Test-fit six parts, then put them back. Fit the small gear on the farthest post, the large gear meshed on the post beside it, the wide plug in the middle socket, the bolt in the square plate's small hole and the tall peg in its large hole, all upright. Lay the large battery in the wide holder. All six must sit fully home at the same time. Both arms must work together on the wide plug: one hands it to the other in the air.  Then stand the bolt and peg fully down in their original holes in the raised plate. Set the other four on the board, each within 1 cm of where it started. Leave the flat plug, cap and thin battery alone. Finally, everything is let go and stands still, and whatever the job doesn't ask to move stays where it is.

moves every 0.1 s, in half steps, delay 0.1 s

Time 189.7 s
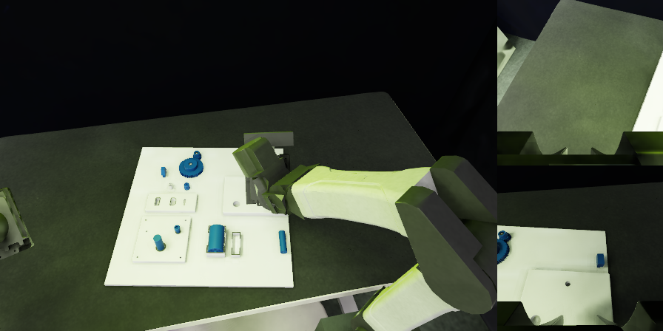C549 R510660368498562578600498505041 L400637321469576556588500548029

R533438584575498506500
R530440581572498507500
R513442563558498506500
R504450549545498505500
R497450540540496507500
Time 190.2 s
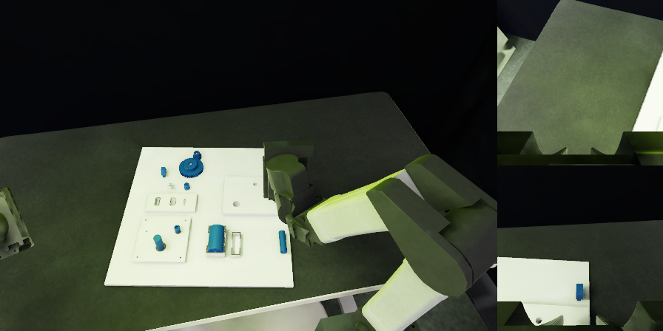C549 R519660379497533594600497505041 L400637321469576556588500548029

R497468535530496506500
R500488528521498502500
R497494523514498501500
R495490517512498503500
R499490514510500502500
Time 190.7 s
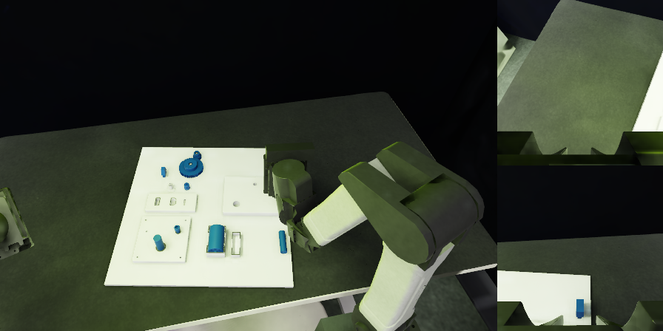C549 R518661384495524597600499506041 L400637321469576556588500548029

R499492514510500502500
R499498513508500501500
R499500513506500500500
R500494511506500500500
R498488510507500499500
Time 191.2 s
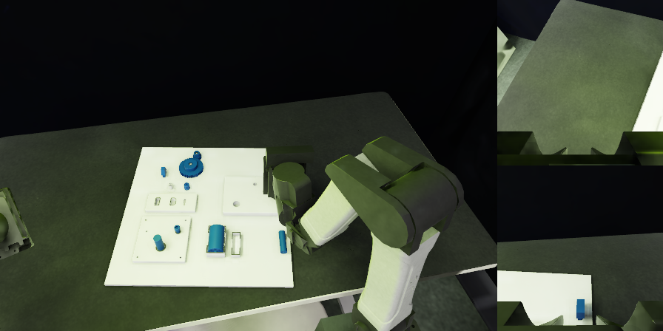C549 R519664385495523597600499505041 L400637321469576556588500548029

R499484508507500499500
R499482508507500499500
R500484506506500500500
R500484506
R500488506
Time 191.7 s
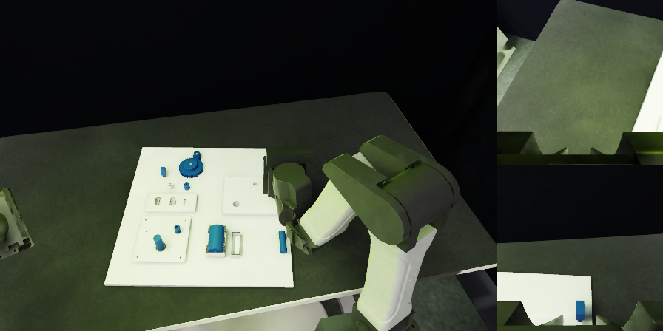C549 R518663386495521598600499506041 L400637321469576556588500548029

R500490504
R499492504
R499494502
R499494502
R497494501
R497494501
R497496501
R497496501
R497496501
R497496501
R497496501
R497496501
R497496501
R499496502
R500506506500500500486
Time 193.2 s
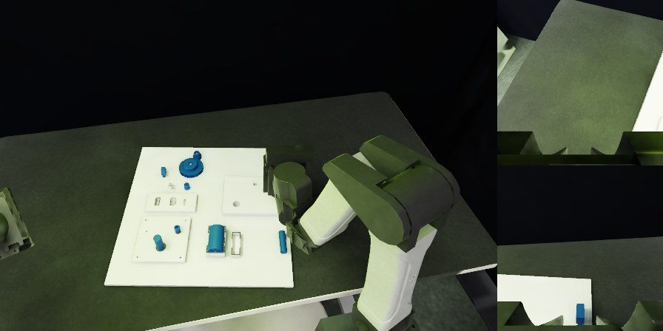C549 R518662386495520598600499506041 L400637321469576556588500548029

R499512513500502500486
R500520515500502500494
R503524510498502499508
R508530507
R508528507498504499500
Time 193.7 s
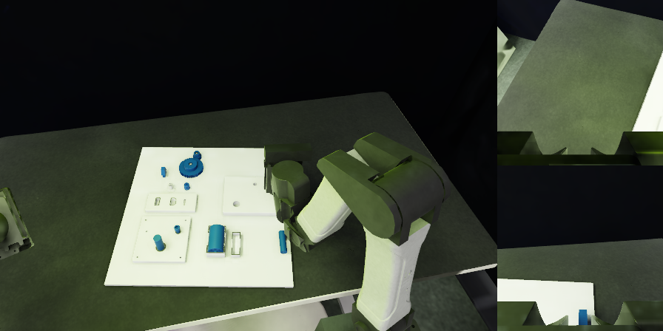C549 R518663388495519598600500505026 L400637321469576556588500548029

R507528509
R504530510
R505526509
R506520507
R507516503
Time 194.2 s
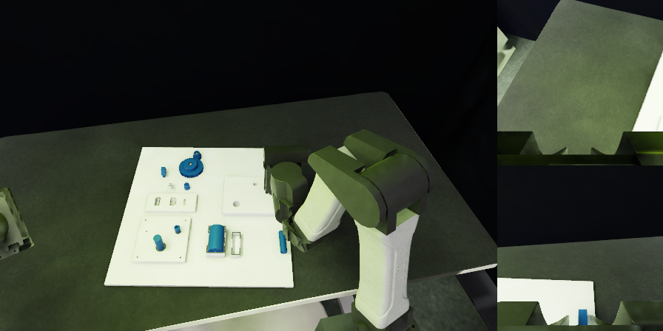C549 R518665390496518598600500504026 L400637321469576556588500548029

R506516500
R507518499
R505516498
R503512499
R503504499
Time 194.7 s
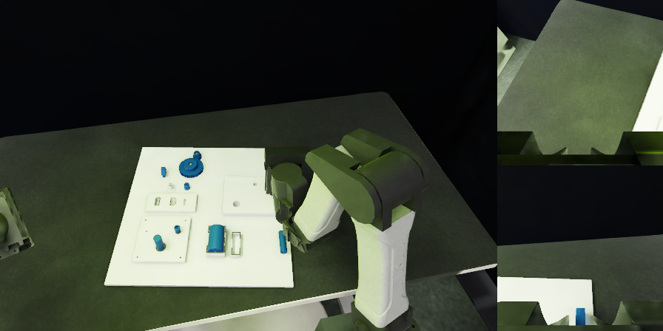C549 R518667390496519598600500504026 L400637321469576556588500548029

hold
hold
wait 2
R499500497500500500474
R500498500500500500474
R500496500500500500486
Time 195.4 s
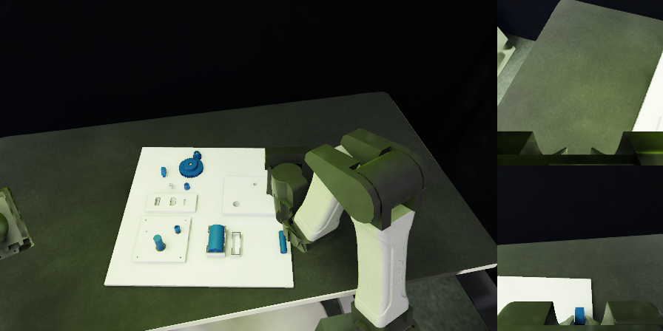C549 R518667390496519598600500504009 L400637321469576556588500548029

R498494499500500500491
R499480497500500500491
R500464500500500500491
R498446499
R498438499
R490446494
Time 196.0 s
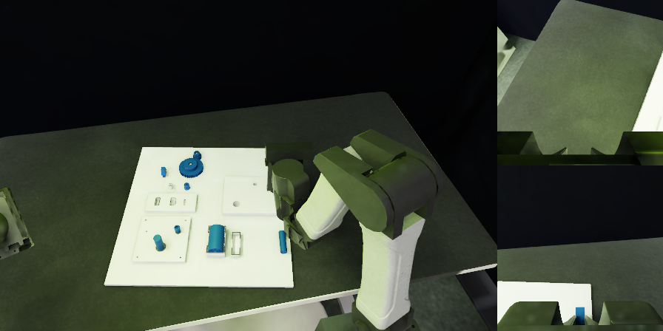C549 R518660390496517598600501504009 L400637321469576556588500548029

R482462486
R464470471497498497491
R448468458497496497491
R448466458501498498491
R446472457503500499491
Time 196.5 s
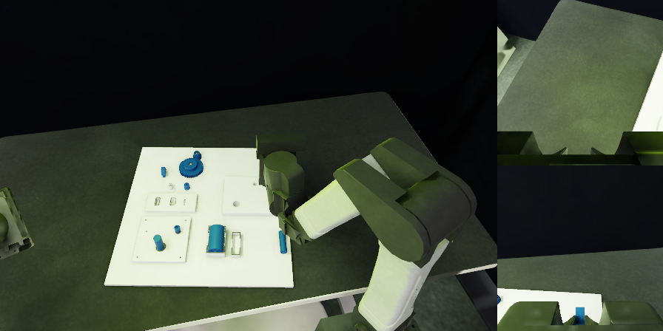C549 R510652386491516598600500509009 L400637321469576556588500548029

R446482457504502500491
R439492452506502500491
R461494467504504500491
R462494470506506500491
R457492468507506503491
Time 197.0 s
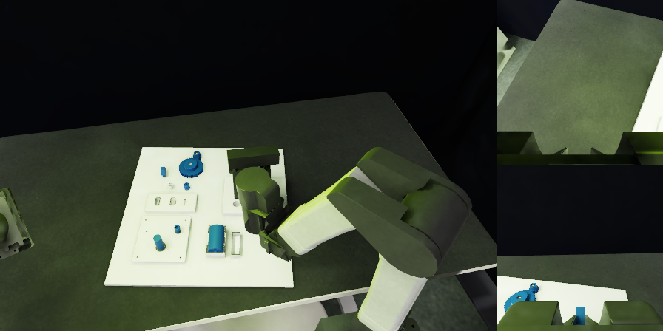C549 R498651377487514598599499513009 L400637321469576556588500548029

R440490461511504504491
R451490467509502504491
R454486471509504504491
R454484469509506504491
R440484461512504503491
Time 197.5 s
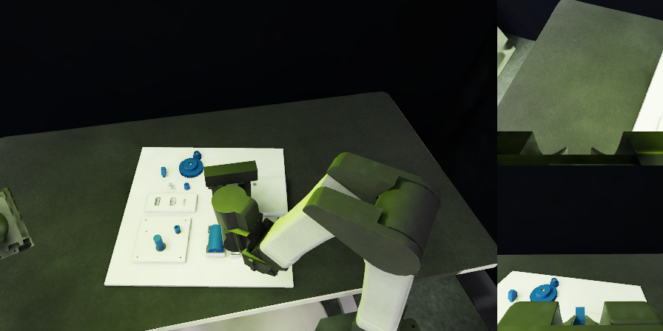C549 R487651370486509599599499514009 L400637321469576556588500548029

R453490466508502501491
R457492468508502501491
R455488467510504502491
R446488463510504502491
R445492461508500501491 L513500510500502500500
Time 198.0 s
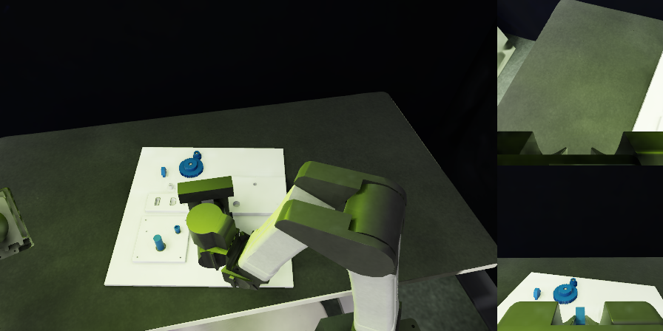C549 R474651362482504598598499518009 L400637321469576556588500548029

R459492468508502501491 L527500517498504499500
R483500484506506500491 L551502533496508499500
R498508495504506500491 L563502542494506498500
R505514498502506501491 L569500549494504498500
R504508500 L542490536
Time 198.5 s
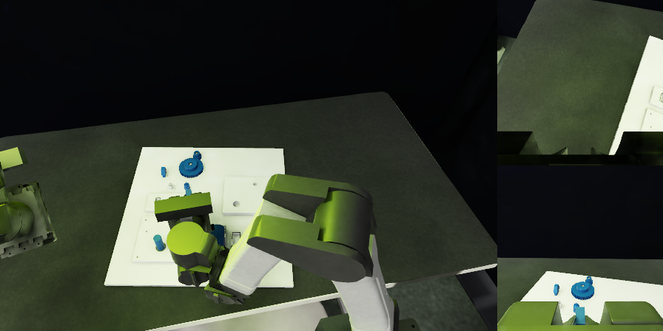C549 R468651358481501598598499519009 L410640326475579556592501540029

R505508498 L539482537501496498500
R505510498 L544482541501496498500
R503514497 L561484552498502499500
R503514497 L556488544
R503510497 L551488540499500497500
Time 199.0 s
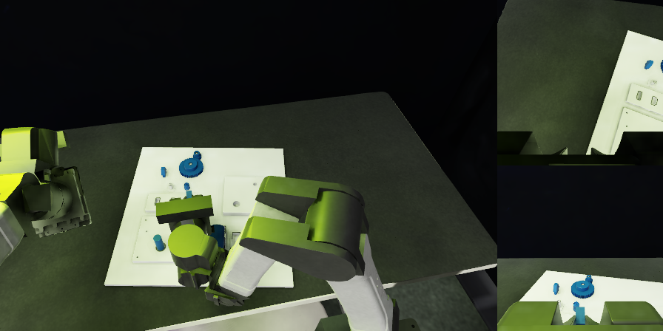C549 R468654358481501598598500519009 L424641336480582554594502533029

R505504498 L552488542499498497500
R505502498 L564486551498502499500
R505502498 L558488545
R503504497 L556488542499502497500
R503504497 L556488544497500497500
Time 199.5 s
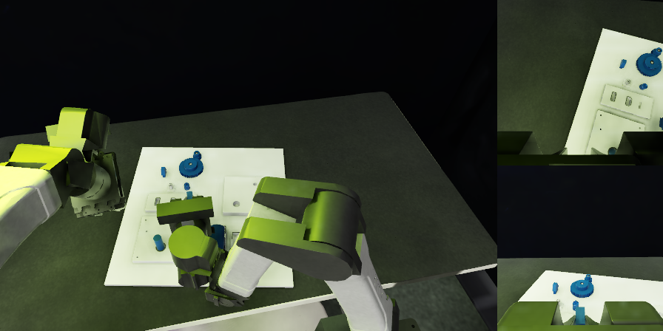C549 R468654358482500598598500518009 L435641343483584552596502529029

R503504499 L565488552496502499500
L558490545497504497500
L554492537497504497500
L551494535496502499500
L559492541496504499500
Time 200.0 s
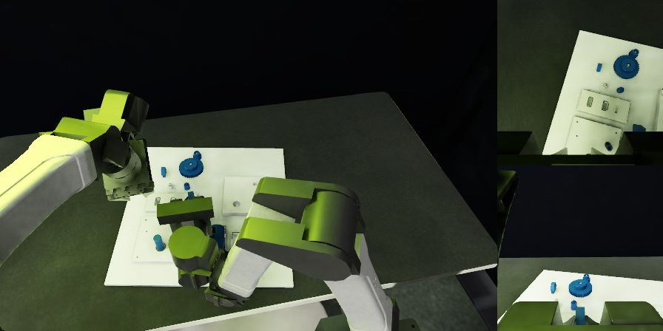C549 R469654358483500599599500517009 L446641352486586549597502525029

L568494545495506496500
L573494544495506496500
L572494546495506496500
L575496545493508497500
L556496531494506498500
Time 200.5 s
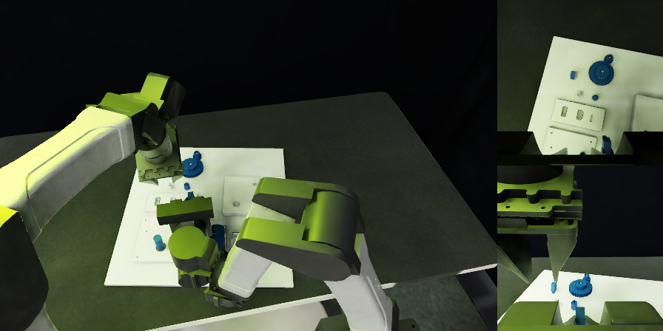C549 R469654358483500599599500517009 L460642362490587548598502518029

L547498523494504498500
L539498516493502497500
L530498512494502498500
L523510503
L514520486
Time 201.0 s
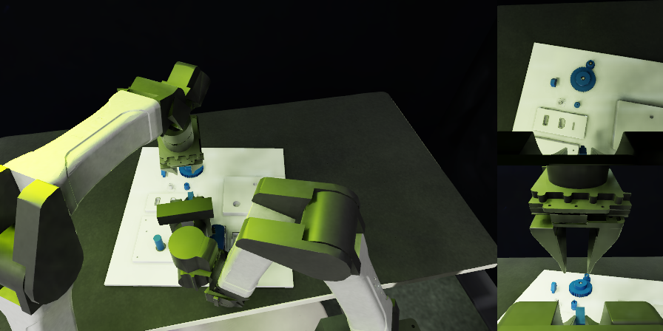C549 R469654358483500599599500517009 L467642366491588546599502515029

L510524485
L510524485
L511514494
L513506499505500493500
L513500501507500494500
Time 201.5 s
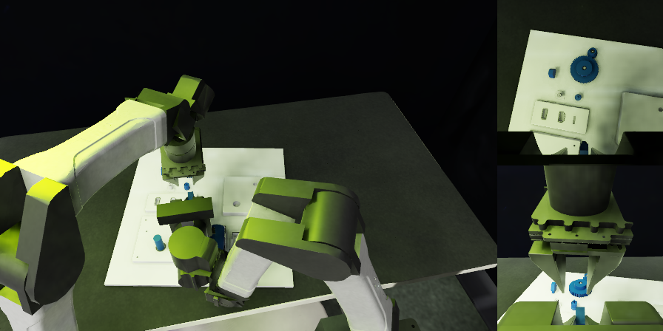C549 R469654358483500599599499517009 L467648363490590542599504515029

L513498499507500494500
L514498497507500492500
L513492499507500492500
L513486501509500493500
L513478505509500493500
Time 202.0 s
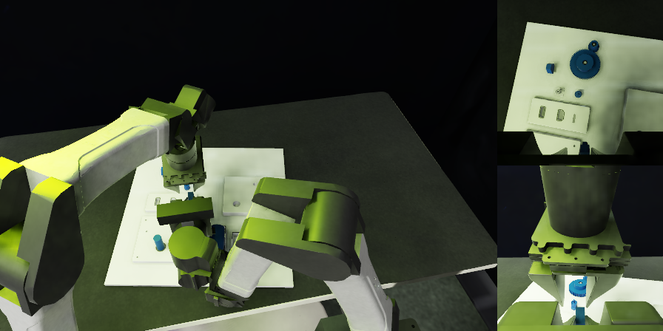C549 R469654358483500599599499517009 L467652362489590541599505515029

L513476505509500493500
L513478505509500493500
L511478504507500494500
L510480502507500494500
L508488501
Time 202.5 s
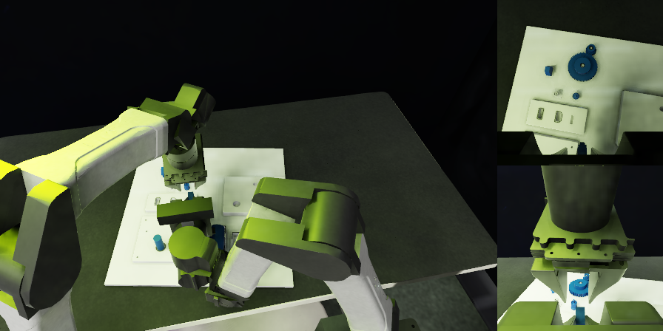C549 R469654358483500599599499517009 L468650362491589544599502515029

L506494502
hold
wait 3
L499512497
L500520496500498500500
L498526495
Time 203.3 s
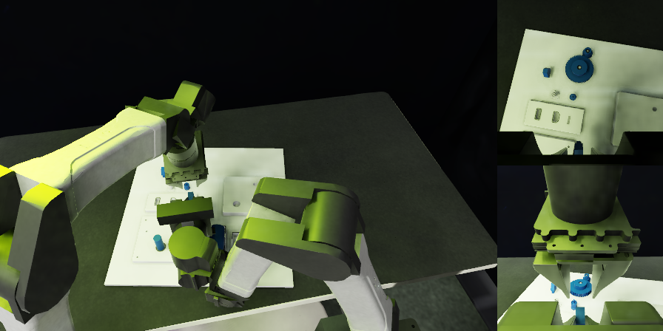C549 R469654358483500599599499517009 L469649363493589546599500516029

L499524493500496500500
L501518498
L501514503
L501516503
L497516501
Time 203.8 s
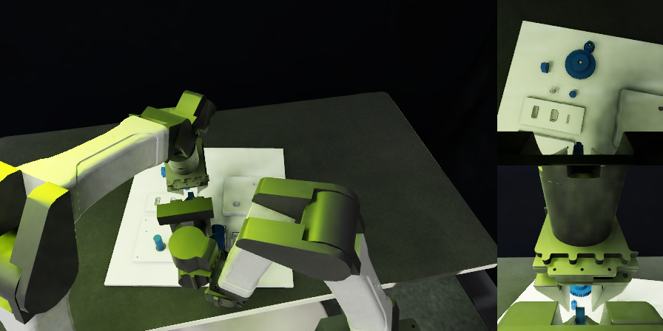C549 R469654358483500599599499517009 L469654362492589545599500517029

L497512501
L497506501
L497504501
L497504501
L496504499
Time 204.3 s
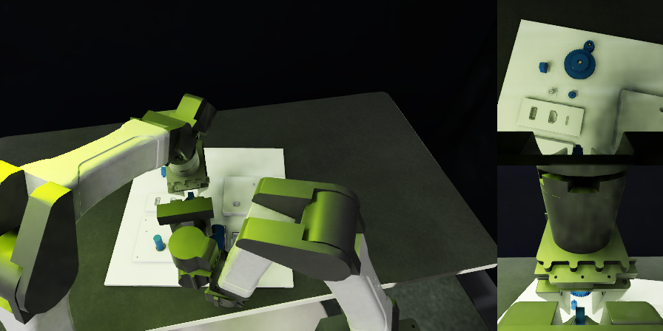C549 R469654358483500599599499517009 L469654362493589546599499517029

L496504499
L496504499
hold
hold
hold
L498500499499500502471
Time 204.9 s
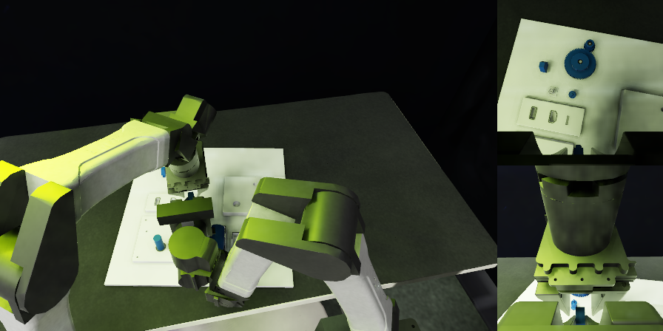C549 R469654358483500599599499517009 L469655362492589545599500517029

L498500499500500500471
L498500499500500500484
L500500500500500500491
L500500500500500500491
L500500500500500500491
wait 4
R501498492500500500521
R503494486500500500521 L500498500
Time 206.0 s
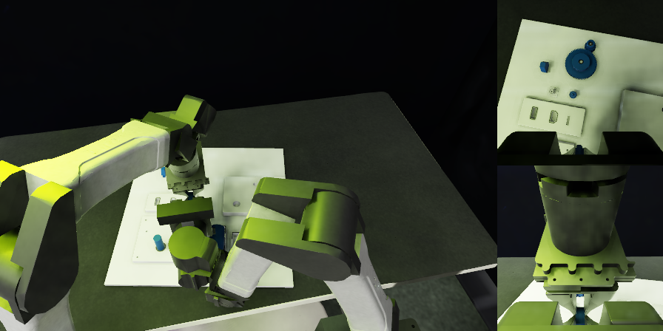C549 R469654358483501599599499517010 L468655362492589545599500517010

R504490467500500500520 L499496504
R509480452 L499492508
R513470447 L498486516
R514460448502504505500 L495478524
R527458474497506507500 L491468522496502500491
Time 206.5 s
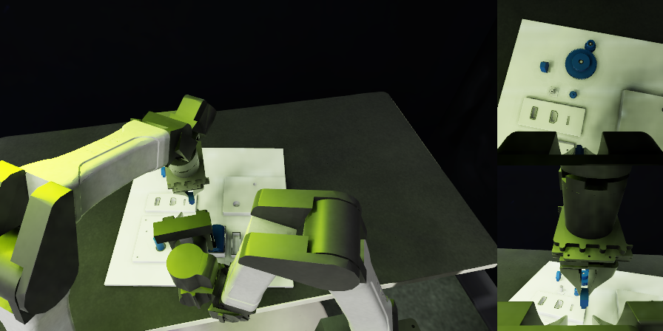C549 R469654348480502598598496520030 L469654362492588546599500517010

R542466497491508505500 L487468516491504501491
R564470519482508501500 L474470507480510503491
R580474532476508501500 L467474497471514503491
R584482532471504497500 L465476490464516503491
R584494527468500494500 L465502486462518502491
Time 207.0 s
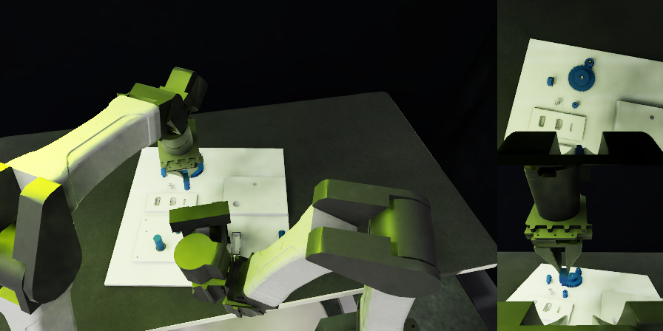C549 R480646351484510598599500516030 L465643368494590544599499516010

R582504520465494490500 L466528478460520503491
R586512517461494489500 L467552476458522503491
R562516507468494489500 L477548478466518504491
R558514506467492491500 L480554486471516502491
R562510507465492490500 L481556493475516499491
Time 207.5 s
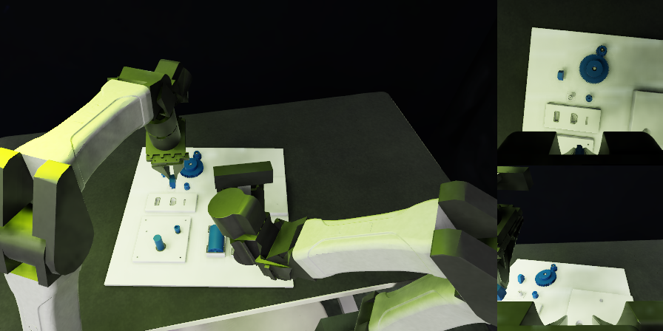C549 R496645356486528595599499515030 L459647366494596528600504508010

R573492516465492495500 L477570497473516498491
R549480513476494501500 L479562498477512497491
R541476510475492503500 L484550498482510497491
R546480510470488499500 L490538498486510497491
R567476516467490497500 L493538497486510497491
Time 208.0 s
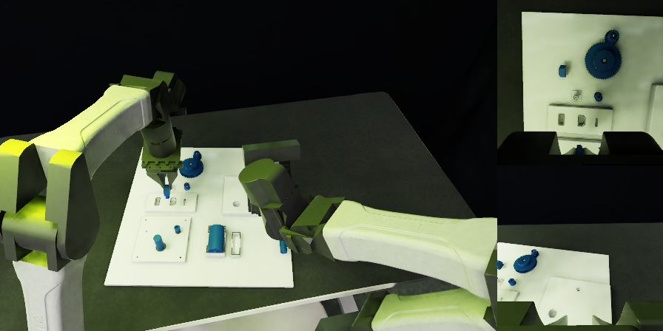C549 R510646359488547588599498514030 L455654366496598520600504503010

R549472511478492500500 L494538498486508497491
R543474506477488499500 L497542503488506497491
R545478505473486498500 L499544508490504498491
R565472515470488499500 L502544512492504499491
R549474513479490498500 L502538512494504498491
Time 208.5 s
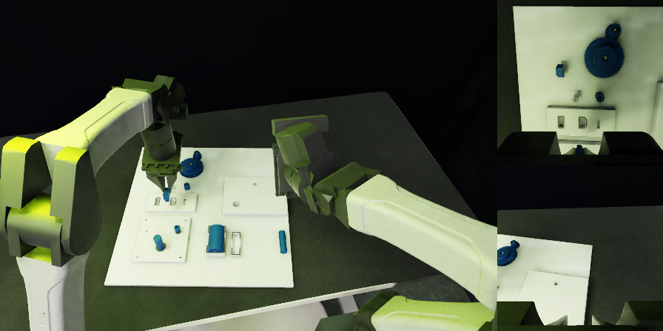C549 R524642364490561579599500512030 L455658366496599517600504500010

R537482504479486498500 L502532512494504498491
R530488499477484497500 L502528512
R535484505479488498500 L502528512496504499491
R537478510486492499500 L502528512
R526478506487492499500 L502526512
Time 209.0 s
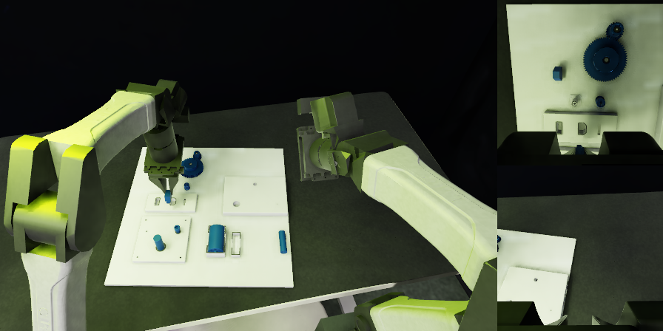C549 R534641366490572569599500514030 L455661367496599517600504500010

R520480504491492501500 L501526509
R517482505493492501500 L501526509494502498491
R515482506496494500500 L500526506494502498491
R513480510496494500500 L500524506494502498491
R513476512 L501522507494502498491
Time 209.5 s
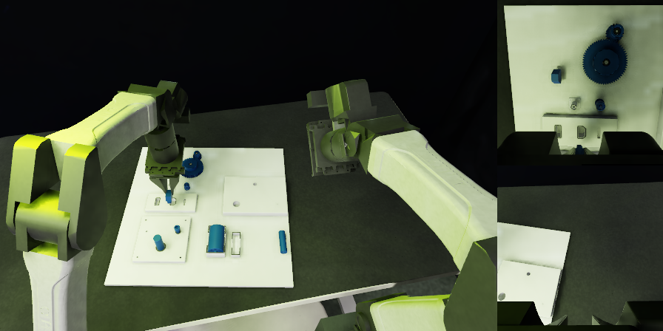C549 R538641366489577563599501516030 L455662367496599517600504500010

R516476513500496500500 L501522507494502498491
R512476509 L501522507494502498491
R505478509 L500516506
R501480507 L500508506
R501480509 L500504506
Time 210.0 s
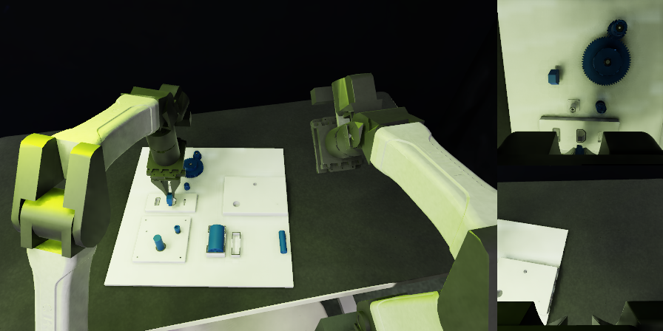C549 R540640367489579560599501517030 L455664367496599515600504500010

R502478512 L500504506
R502478512 L499504504
R502480512
R501488507
R499496502
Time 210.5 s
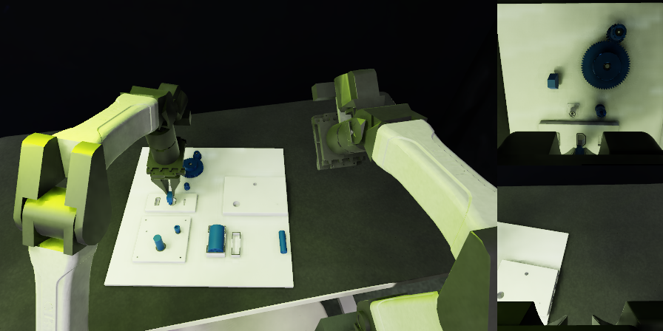C549 R540638368488577562598501518030 L455664368497599515600503499010

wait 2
L502506501
L500512504
L502516505
L501516507
L501510507
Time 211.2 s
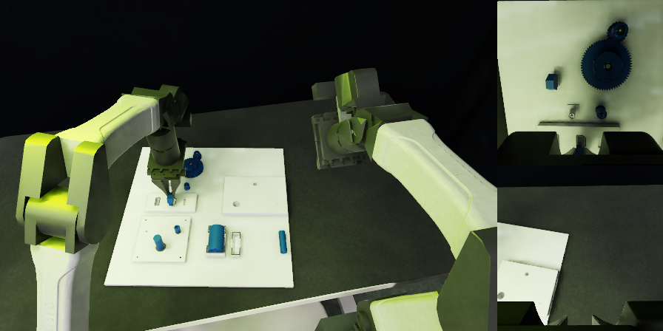C549 R540638368488577562598501518030 L455666368497599513600503499010

L503504508
L503500508
L503500510
L503500510
L503500510
L503502508
L502506505
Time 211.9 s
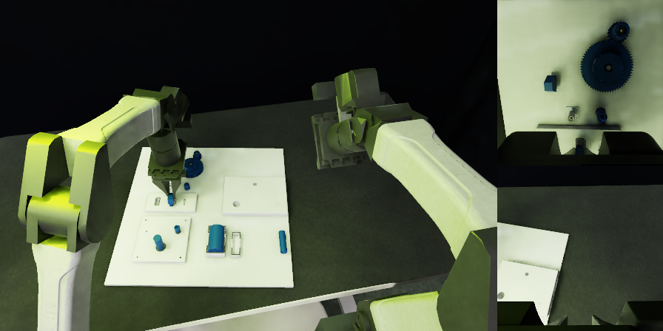C549 R540638368488577562598501518030 L455667369497599514600503499010

L500506504
L501506503
L500506500
L501502503
L501502503
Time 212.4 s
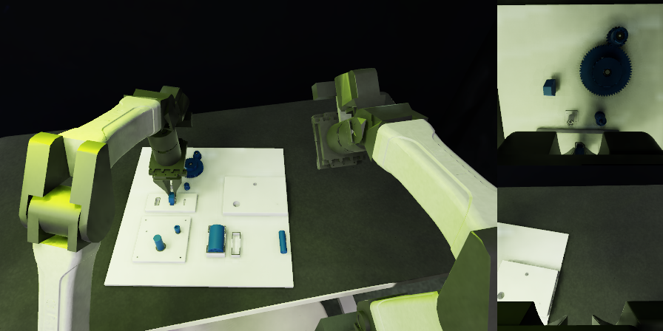C549 R540638368488577562598501518030 L456667370497599515600503499010

L501504503
L500504500
L500504500
hold
L500504500
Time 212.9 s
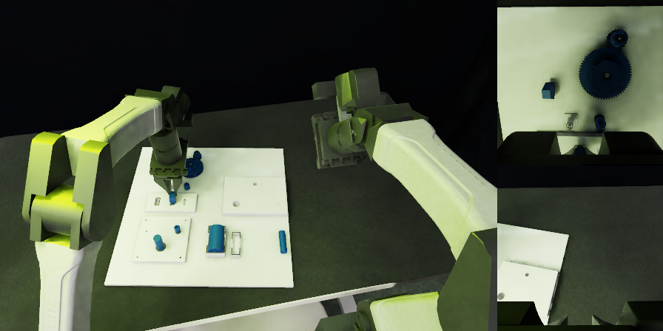C549 R540637368488577563598501518030 L456668371497599514600503499010

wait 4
L501502498507500499491
L500502496514500497491
L500502496521500496491
L498496495524500494491
L498496495521500496491
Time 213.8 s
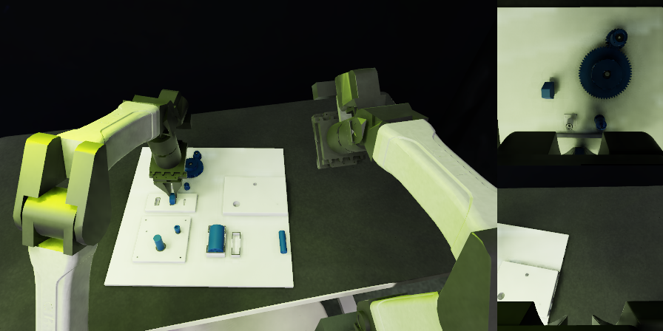C549 R540638368488577562598501518030 L456669370499598522600501499010

L498498495519500497491
L500498496514500497491
L500500496509500499491
L498502495
L498502495
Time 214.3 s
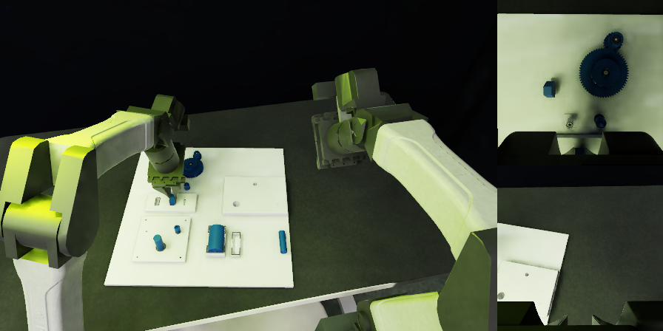C549 R540638368488577562598501518030 L456669370500596528600500499010

L498502495
L498502495
L498502495
L498502495
L498502495
L498502495
L498502495
L498502495
R500500500497500501506 L498490495503500499521
R500500500498500499506 L499478493503500499521
R487502495496502500505 L499458491503500499520
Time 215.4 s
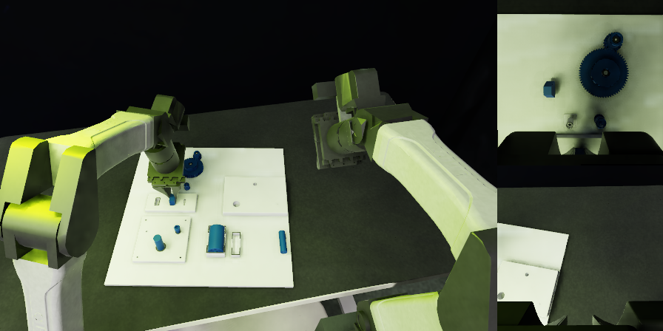C549 R540638368488577562598501518036 L456669370501596529600500499031

R472504489491504501500 L498440488
R449512477483506500500 L499428487
R433518469477508499500 L500422489
R428522465472512500500 L499422487
R431522464471516497500 L492434477504498500500
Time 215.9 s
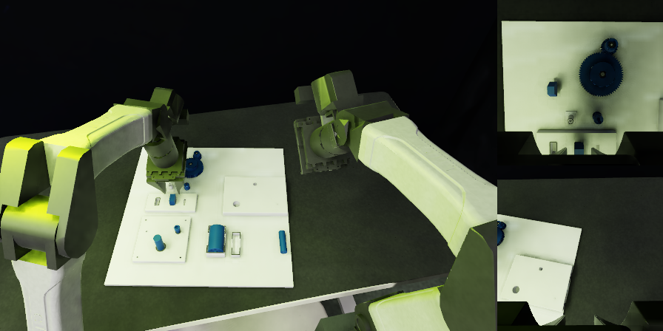C549 R528640364486582556598503520036 L456663371501596529600500499030

R435522463469520496500 L484448470504496501500
R433522463469520496500 L477456465504494501500
R455516471475518497500 L477468465504494501500
R454516471476518495500 L459472451503490503500
R446516468476518495500 L445470444507486503500
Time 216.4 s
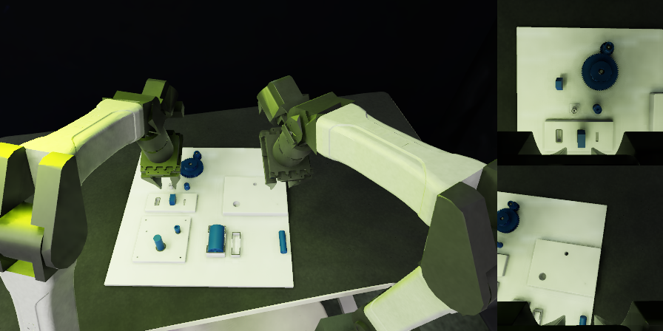C549 R515644357490590542599505513036 L454658368501595531600499500030

R434520467474516494500 L435462437513482505500
R445518470478514496500 L444460456516484504500
R450518469476514495500 L446458461517484505500
R444516467475516497500 L445462461520484504500
R430518466473514498500 L434466444517480505500
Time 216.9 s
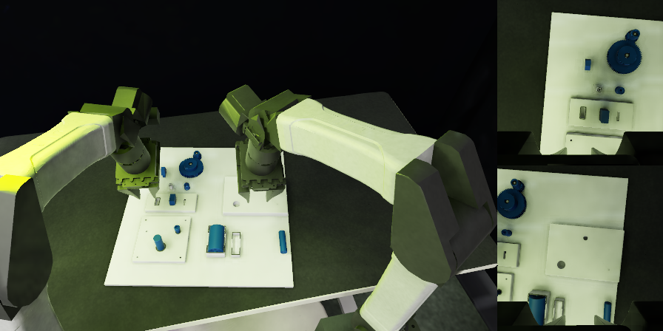C549 R502648352494595530600504507036 L444654358497593536600500508030

R442516468477512497500 L444470452513482505500
R442518466475512497500 L443466454515482506500
R441516464473512498500 L442468451517482507500
R429518463471512497500 L433472435515480506500
R446516468477510497500 L445476448513484505500
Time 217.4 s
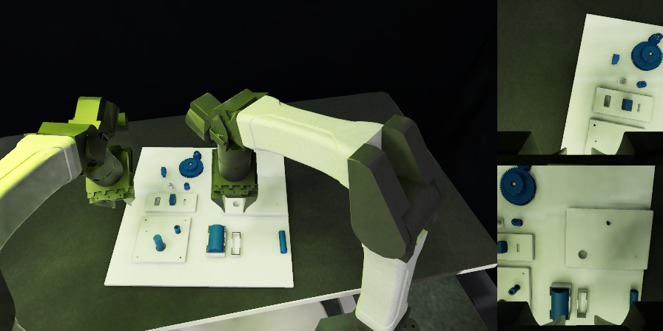C549 R489651347497598519600503502036 L432649349491590543598501520030

R461512469481508499500 L444474452513484505500
R475506477484508498500 L443476449512486507500
R473502483486508499500 L435476435512484507500
R474504490489506500500 L449480445510488506500
R486520488491504496500 L451480446510488506500
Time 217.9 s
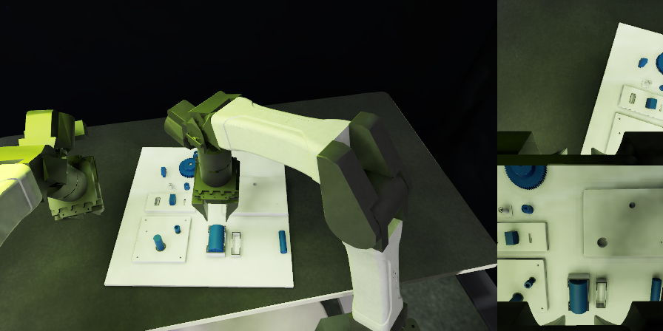C549 R483653344497599511600504498036 L420643340483585550595501532030

R494532487490502494500 L448484441509488506500
R499544491490502494500 L442484429509486506500
R501542492491502494500 L455488441507490505500
R501542492491502494500 L465490447507494505500
R498538495493500495500 L473500448504496501500
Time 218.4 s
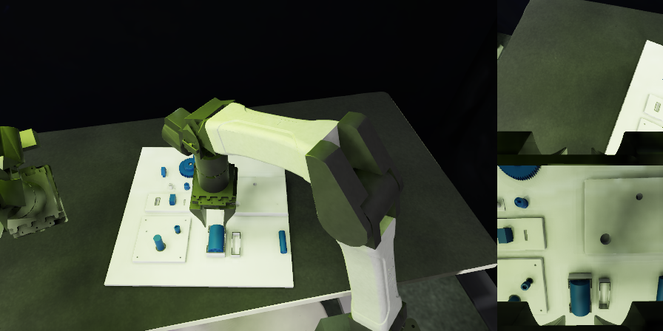C549 R483657342499600508600501497036 L409638333474580554591502542030

R494536498495500496500 L473504448502496501500
R497538497495500496500 L474500453504494501500
R498534495495500496500 L486502460
R498530495495500496500 L493504465501500498500
R497528497 L496508468501500498500
